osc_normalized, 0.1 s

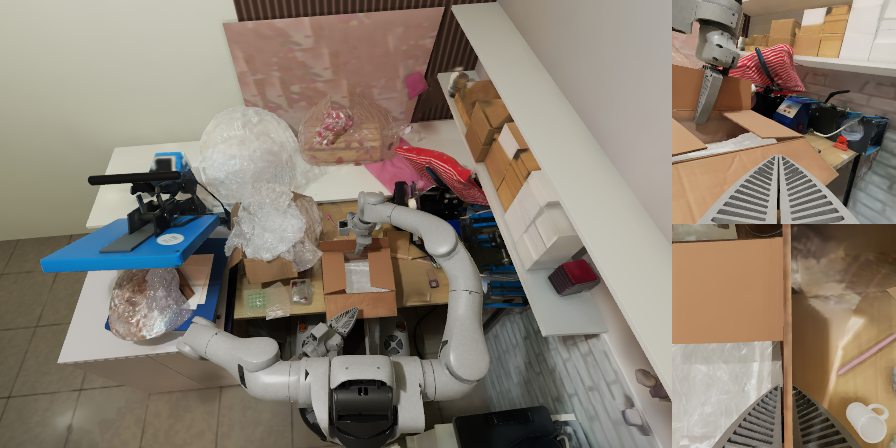R 569 -22 88, 0 11 -99, 100 4 0, 6. L 307 -7 113, 71 -69 -11, -67 -72 18, 0. Camera -152 34 1359, 56 2 -83, -1 -100 -3

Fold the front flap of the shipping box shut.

[0.000, 0.000, 0.000, 0.000, 0.000, 0.000, 1.00, -0.036, 0.037, -0.047, -0.014, -0.014, -0.009, 1.00]
